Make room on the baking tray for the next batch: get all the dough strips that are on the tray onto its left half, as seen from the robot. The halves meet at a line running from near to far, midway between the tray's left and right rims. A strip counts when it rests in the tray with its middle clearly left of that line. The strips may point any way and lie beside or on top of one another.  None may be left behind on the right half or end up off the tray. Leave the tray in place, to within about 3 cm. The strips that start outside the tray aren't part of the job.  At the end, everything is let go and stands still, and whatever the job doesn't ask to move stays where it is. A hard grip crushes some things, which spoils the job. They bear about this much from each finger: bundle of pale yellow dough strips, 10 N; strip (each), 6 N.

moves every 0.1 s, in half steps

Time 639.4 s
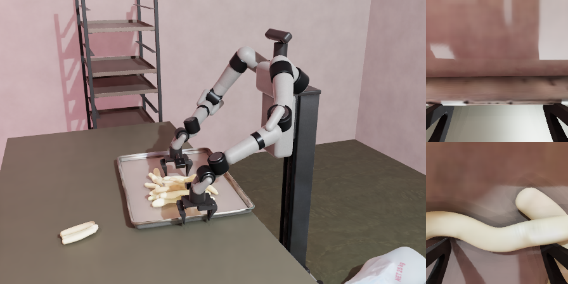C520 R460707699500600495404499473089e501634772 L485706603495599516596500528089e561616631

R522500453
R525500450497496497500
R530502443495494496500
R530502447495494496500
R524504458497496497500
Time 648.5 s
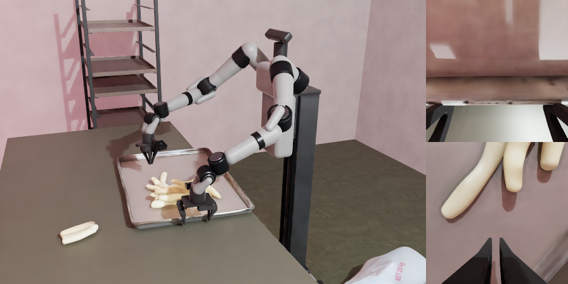C520 R431691701504600493430498429007e493619767 L485706602495599516596500529089e561616631

R508508490507460505500
R509520488507464505500e498488471
R509532488506472502500e500494466
R503548486501484503500
R501560485497494503500
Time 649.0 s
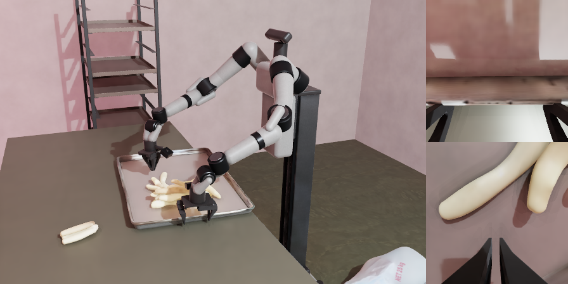C520 R433700701503600500448502415007e493619761 L485706602495599516596500529089e561616631

R507554488
R514542490
R519520490
R522510491
R527502497
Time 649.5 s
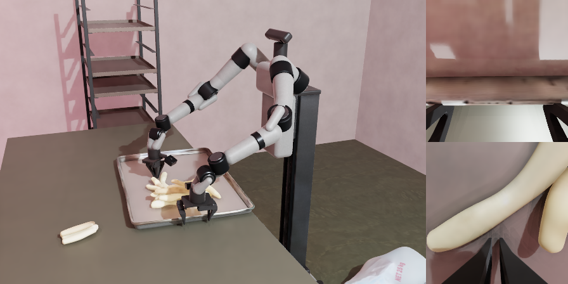C520 R438707699503600499449501414007e494623761 L485706602495599516596500529089e561616631

R529504509
R532502512
R535504509
R538506506
R542508503501504498500
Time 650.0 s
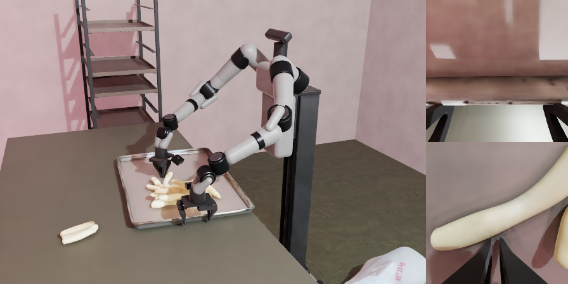C520 R445707701501600498448499415007e495624770 L485706602495599516596500528089e561616631

R545508500501504498508
R548508497501504496508
R550508493501506496513
R550510491500510496509
R552512487500512496514
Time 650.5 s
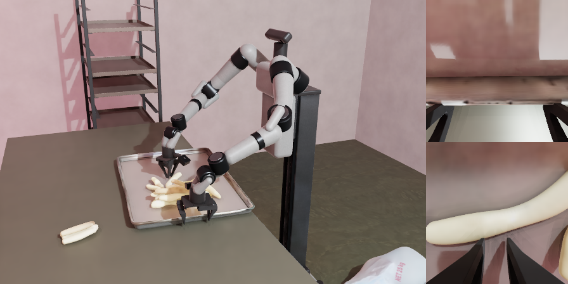C520 R452706699499600498441498419023e496625774 L485706602495599516596500528089e561616631

R552512485500512496510
R553512479500514494515
R553512477499516491510
R553514471499518491515
R558514464497516490511
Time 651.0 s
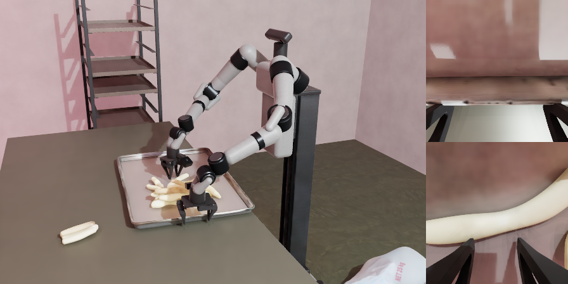C520 R457705696499600498427498431045e497627774 L485706603495599516596500528089e561616631

R559512456497516490513
R560512454497518490508
R560512448495520492510e516536468
R559512445493522491507e519538466
R558512441492516488505
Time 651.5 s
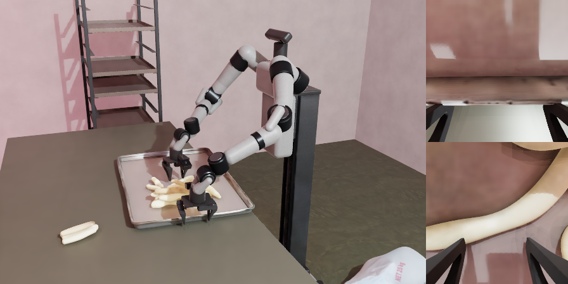C520 R461705690498600497414497449060e499631768 L485706603495599516596500528089e561616631

R562514437492510488500
R554514447493508489500
R500500500500500500500
R500500500500500500500
R488498521
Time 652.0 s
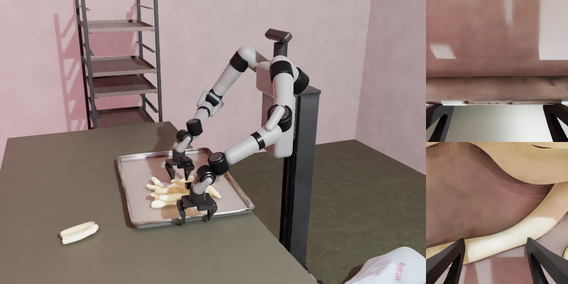C520 R464705687500600495413498451061e500633766 L485706603495599516596500528089e561616631

R495500509
hold
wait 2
R498482506
R497466508
R490472522502488501488
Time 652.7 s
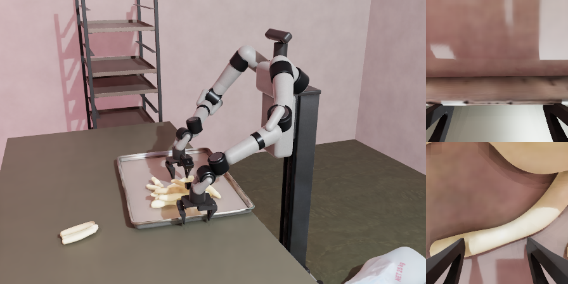C520 R464703689501600496413499451059e499632769 L485706603495599516596500528089e561616631

R485482529501472503488
R486496538503470503481
R488496534504476501489
R490492522501478503494
R495490509499486502500
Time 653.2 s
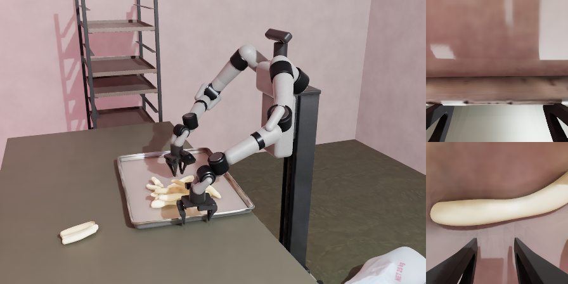C520 R462702696502600498424500435036e498628776 L485706603495599516596500528089e561616631

R495492507499490502489
R494494504499488502489
R493492506499488502493e493480506
R493492506499490502500e493480506
R490492505499490504500
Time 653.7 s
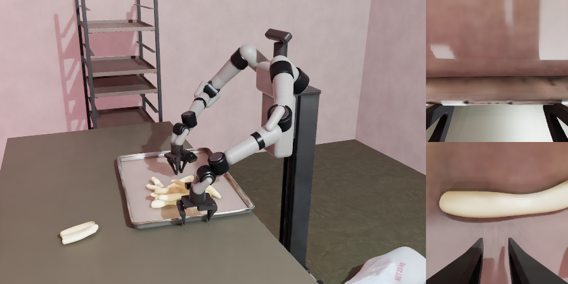C520 R462701699502600499430501428025e497625778 L485706603495599516596500528089e561616631

R489496507499490504500
R491498507499492502500
R490496503
R492494497
R495494496
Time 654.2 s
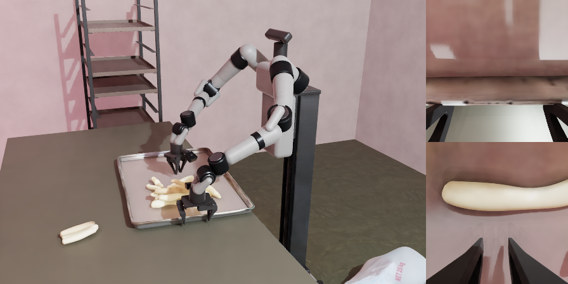C520 R461702701502600500433501426025e497624779 L485706603495599516596500528089e561616631

R496494494
R494494493
R494494493
R496496494
R497498497
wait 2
R500514500501498503500
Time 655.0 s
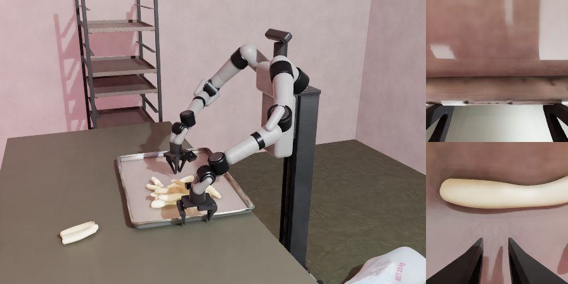C520 R460702701501600499433500426025e497624779 L485706603495599516596500528089e561616631

R501526503502496505500
R511530500
R522528493
R525520490
R526516488
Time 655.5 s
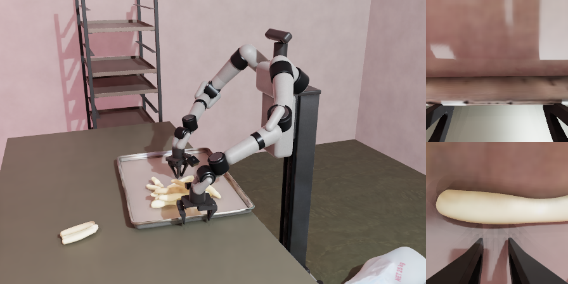C520 R463707700500600500435500424025e498626778 L485706603495599516596500528089e561616631

R526510488500502500500
R529506485500504500500
R530500481498508499500
R530500481498514499500
R532500482500518500500
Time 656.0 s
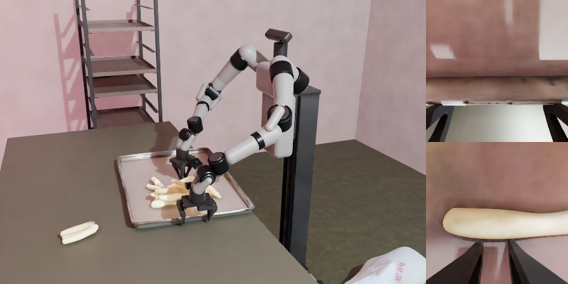C520 R467708698498600501428499430025e499628777 L485706603495599516596500528089e561616631

R537502482501520498500
R541502477499518497500
R543502477500518496500
R543504477500518496500
R541504477498518495500
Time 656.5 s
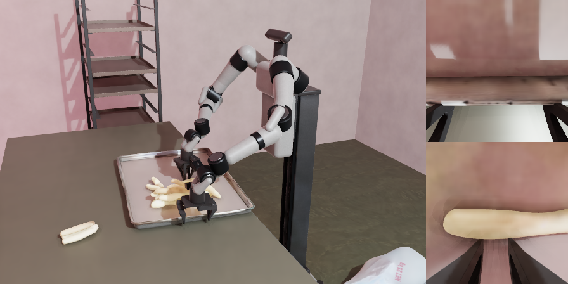C520 R471707695497600501418498443025e500630774 L485706603495599516596500528089e561616631

R541504475498518495500
R541504475498518495500
R542504473498518495500
R539504474498518495500
R537504475498518495500
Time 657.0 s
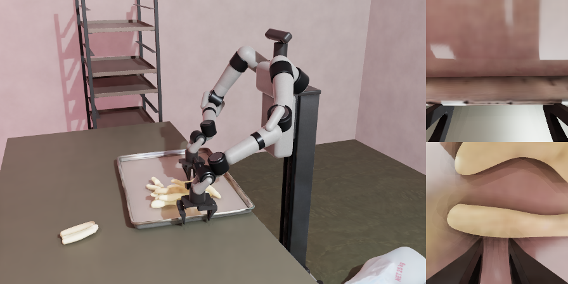C520 R477707690498600499408498460025e501634768 L485706603495599516596500528089e561616631

R534504476500518496500
R510502502500510496500
R490500522
R471468545
R453436559
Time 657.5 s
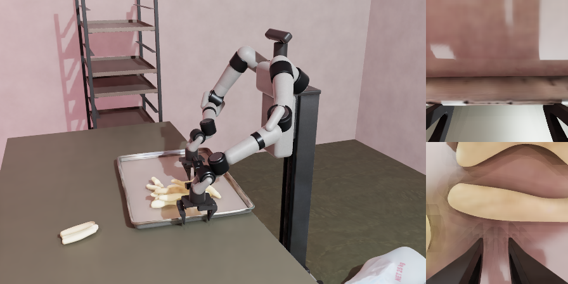C520 R476704694501600499406500465025e501633770 L485706603495599516596500528089e561616631

R455404545
R462394533
R487434519
R492476510
R504504506
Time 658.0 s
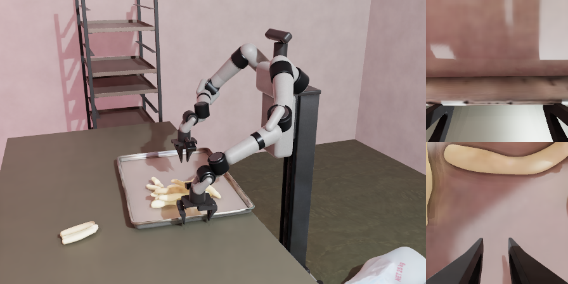C520 R469687698498600497407498465025e496623777 L485706603495599516596500528089e561616631

R509506505
R509506505
R509506505
R505504504
R503502503
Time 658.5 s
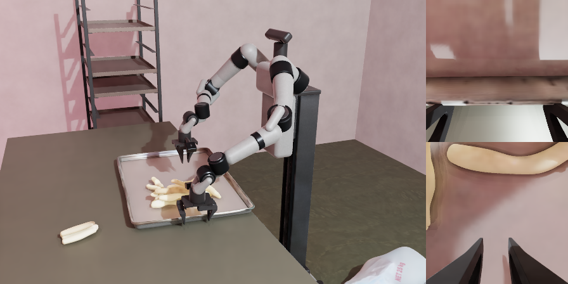C520 R470688698500600498406499465025e497623777 L485706603495599516596500528089e561616631

hold
hold
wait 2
R521504523500506500495
R542506543498512499494
R550510555497514501500
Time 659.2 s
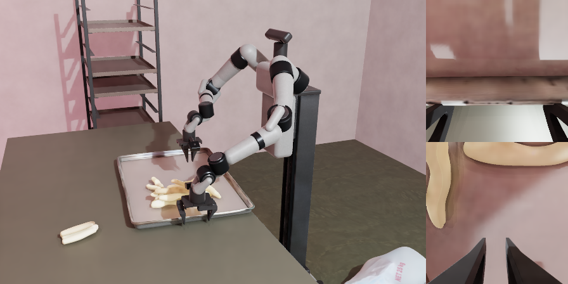C520 R475688703501600498405501469019e498623781 L485706603495599516596500528089e561616631

R544510555499514504494
R544508555497514501494
R543506552497514501500
R540512553499516504495
R543516552497516503495
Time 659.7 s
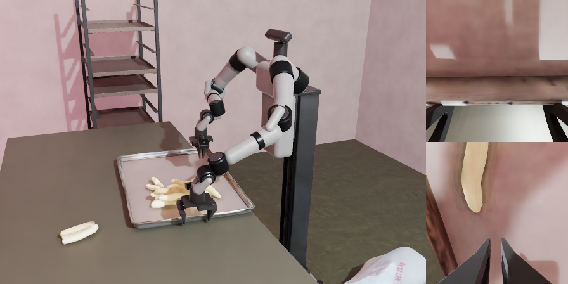C520 R488691717502600496401501483008e504627793 L485706603495599516596500528089e561616631

R543518550497514501500
R525542535499508502500
R505562517
R501548503
R496532499
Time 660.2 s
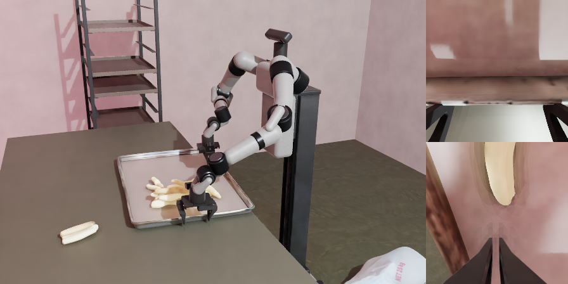C520 R495702724503600496401503488006e512635799 L485706603495599516596500528089e561616631

R489524490
R492524482
R496516471
R493506461
R492502463
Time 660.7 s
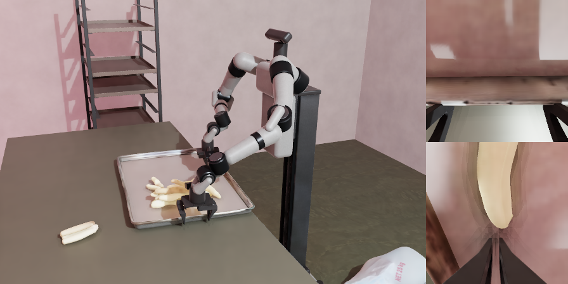C520 R495707720503600496401502488006e512638796 L485706603495599516596500528089e561616631

R494498464
R492496463
R491494460
R491494460
R493492461
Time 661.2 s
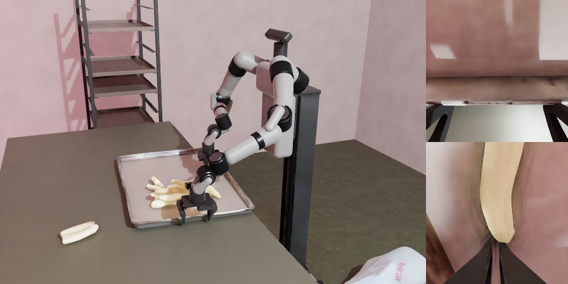C520 R495708713502600496401501489006e511640789 L485706603495599516596500528089e561616631

R495492462
R497494463
R497494461
R499494463
R498494465
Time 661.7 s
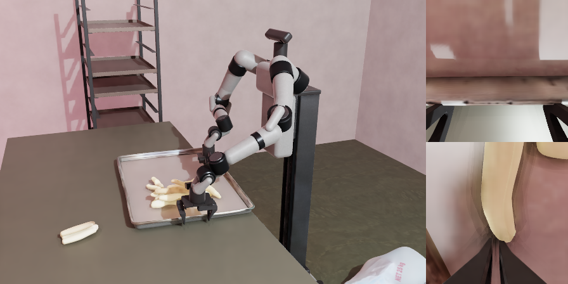C520 R496707706501600496401501489006e509641783 L485706603495599516596500528089e561616631

R498494470
R500494472
R496492500 L505494481
R491490531 L512488462500498500500
R489458560 L518460462
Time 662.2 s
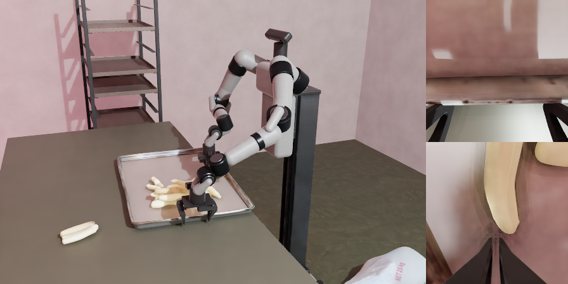C520 R496705708501600495401501488006e508639783 L486706603495598519596500527089e561615631

R486432574 L527432463496496499500
R483404558499500502540 L529406462494494500500
R481396546502502505540e446366537 L524394458493494502500
R479430522503504510540e456398509 L519428460494494500500
R484452509503504510540e470432500 L514466462494494500500
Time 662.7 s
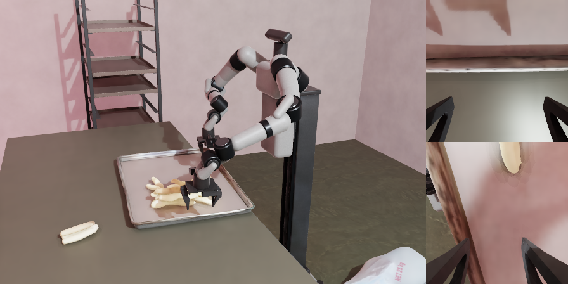C520 R496692718504600495401503486051e503624794 L489691601495598519596500527089e568606627

R483466505502502507538e483460500 L510488472494496498500
R477482500499500508522 L509490476
R487498500499500504507 L507486475
R496498499 L505486476
R497498497 L506490479
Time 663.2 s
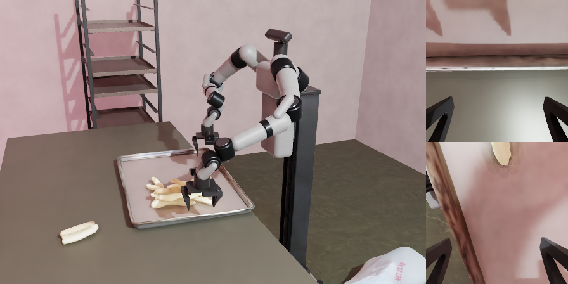C520 R494688719501600496401500488088e501619794 L490691600495598518596499528089e568606627

R497498497 L504492484
R497498497 L504494489
R498498495 L502496494
R500498496 L501498496
R499498497
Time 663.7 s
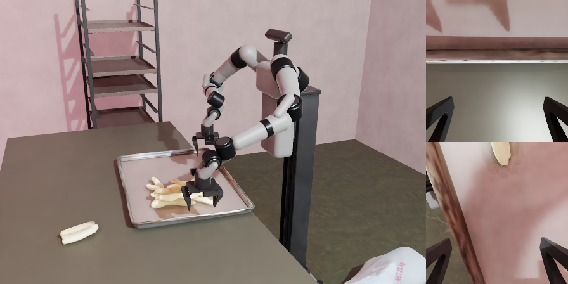C520 R494688719501600496401500488088e501619794 L490690599496598517596499528089e568605626

hold
hold
hold
hold
hold
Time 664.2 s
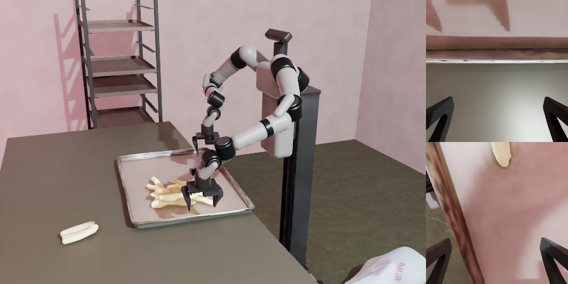C520 R494687719501600495401500487088e501619794 L490690599496598517596499528089e568605626

hold
hold
hold
hold
hold
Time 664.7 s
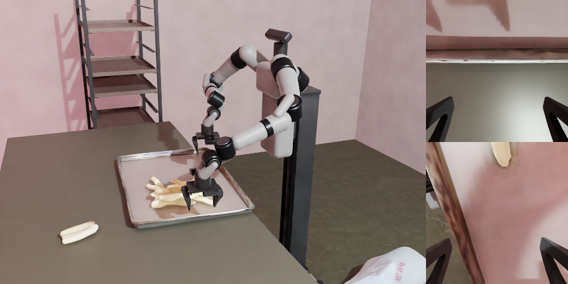C520 R494687719501600495401500487088e501619794 L490690599496598517596499528089e568605626

hold
hold
hold
hold
hold
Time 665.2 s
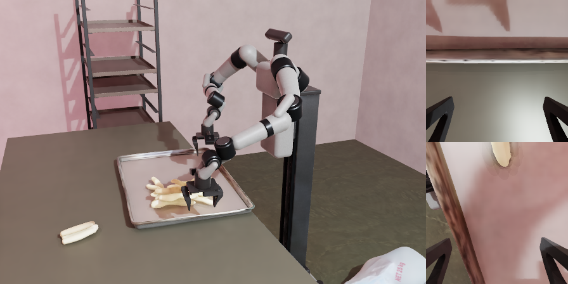C520 R494687719501600495401500487088e501619794 L490690599496598517596499528089e568605626

done
